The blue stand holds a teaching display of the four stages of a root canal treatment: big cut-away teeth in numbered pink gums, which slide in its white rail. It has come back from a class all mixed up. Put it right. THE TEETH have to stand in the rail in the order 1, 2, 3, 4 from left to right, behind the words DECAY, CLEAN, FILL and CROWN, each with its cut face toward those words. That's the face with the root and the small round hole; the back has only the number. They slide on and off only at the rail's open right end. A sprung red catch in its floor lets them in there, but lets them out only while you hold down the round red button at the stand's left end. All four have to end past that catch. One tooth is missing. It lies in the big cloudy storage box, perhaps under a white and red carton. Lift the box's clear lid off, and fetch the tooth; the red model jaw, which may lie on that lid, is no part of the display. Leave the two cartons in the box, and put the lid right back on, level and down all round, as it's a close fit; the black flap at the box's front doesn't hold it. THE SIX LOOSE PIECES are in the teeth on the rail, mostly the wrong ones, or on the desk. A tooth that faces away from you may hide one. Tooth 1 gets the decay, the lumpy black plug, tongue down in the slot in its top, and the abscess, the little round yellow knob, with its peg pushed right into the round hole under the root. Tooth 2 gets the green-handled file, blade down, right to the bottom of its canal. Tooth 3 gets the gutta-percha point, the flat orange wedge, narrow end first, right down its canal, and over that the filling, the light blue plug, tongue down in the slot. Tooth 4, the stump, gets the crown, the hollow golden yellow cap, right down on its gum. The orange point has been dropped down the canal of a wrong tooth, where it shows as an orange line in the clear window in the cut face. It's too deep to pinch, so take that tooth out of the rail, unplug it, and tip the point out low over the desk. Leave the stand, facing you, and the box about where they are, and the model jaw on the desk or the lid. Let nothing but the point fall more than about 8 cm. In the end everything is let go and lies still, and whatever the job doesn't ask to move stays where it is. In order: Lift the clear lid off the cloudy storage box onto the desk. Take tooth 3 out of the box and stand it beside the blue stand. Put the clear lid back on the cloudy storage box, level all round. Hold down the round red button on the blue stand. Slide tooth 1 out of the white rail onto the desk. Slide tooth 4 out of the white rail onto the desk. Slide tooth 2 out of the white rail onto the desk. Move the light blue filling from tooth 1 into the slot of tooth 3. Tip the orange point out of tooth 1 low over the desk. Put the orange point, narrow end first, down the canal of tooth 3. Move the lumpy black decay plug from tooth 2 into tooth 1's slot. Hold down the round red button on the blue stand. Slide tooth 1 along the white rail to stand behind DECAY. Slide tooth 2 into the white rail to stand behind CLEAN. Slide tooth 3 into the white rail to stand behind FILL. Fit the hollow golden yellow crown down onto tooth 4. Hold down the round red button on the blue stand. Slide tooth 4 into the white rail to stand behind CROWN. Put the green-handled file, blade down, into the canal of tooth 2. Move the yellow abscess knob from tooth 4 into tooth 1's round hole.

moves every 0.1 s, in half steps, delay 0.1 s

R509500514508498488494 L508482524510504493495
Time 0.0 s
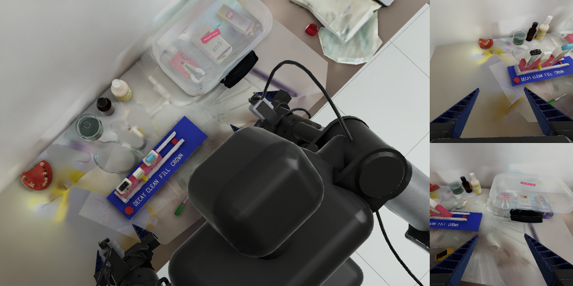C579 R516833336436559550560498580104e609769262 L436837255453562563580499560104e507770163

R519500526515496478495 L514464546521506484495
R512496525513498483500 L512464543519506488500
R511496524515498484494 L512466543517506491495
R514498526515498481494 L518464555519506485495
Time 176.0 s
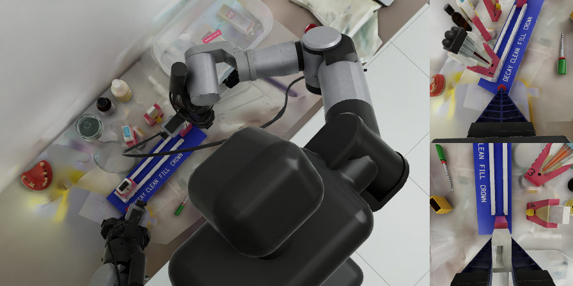C579 R480853332482596481425499566027e555769345 L441857274496574568591531471000e430763177

R503502500
R515502514505500494500
R525502526511500488500
R516500521510500493479
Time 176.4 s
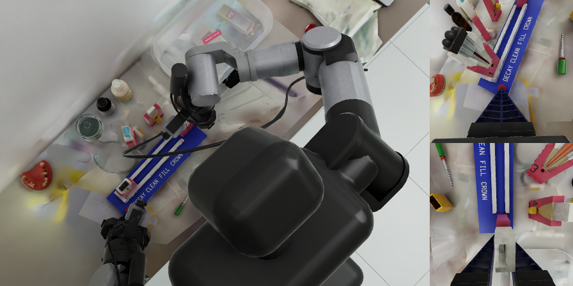C579 R484853334486598484425501567027e555769345 L441857274496574568591531471000e430763177

R503498508504500498479
R500498503501500499490
hold
hold
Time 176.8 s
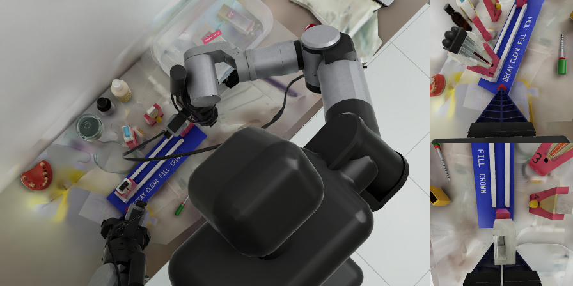C579 R484853335487598486425500567005e554769346 L441857274496574568591531471000e430763177

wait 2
R490500490
R481500479499500501500
R475500471
R472500471497500503500
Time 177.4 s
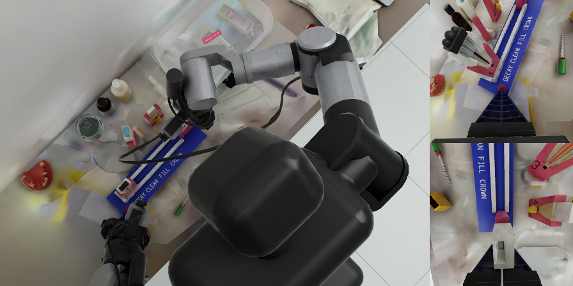C579 R481853331487598485426500567005e551770344 L441857274496574568591531471000e430763177

R462500459
R454500452
R462498456499498501500
R463500460497500503500
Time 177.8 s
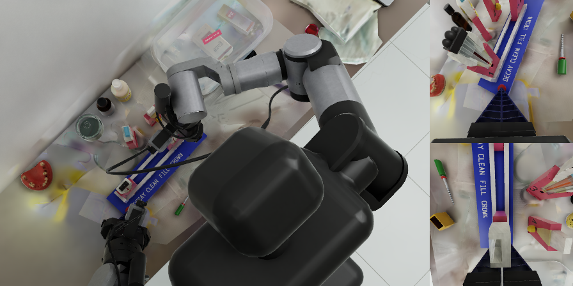C579 R473853322485598483425500566005e544772341 L441857274496574568591531471000e430763177

R457502455
R462500456
R462498459499498501500
R459500459
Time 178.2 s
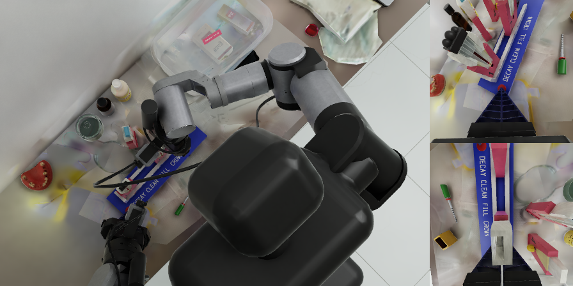C579 R465853313484597482425500567005e536774337 L441857274496574568591531471000e430763177

R460500458497500503500e466514469
R469500469e475512474
R478502474
R479500478
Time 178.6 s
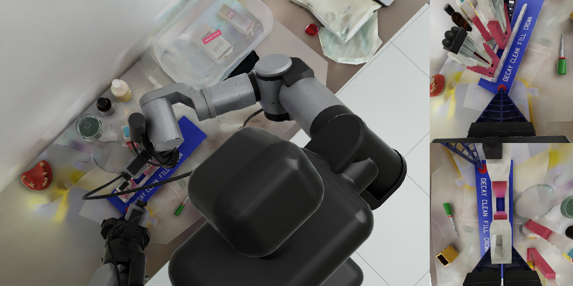C579 R458853306483597481425500567005e530775332 L441857274496574568591531471000e430763177

R484500482
R487500488
R490500490
R491500492
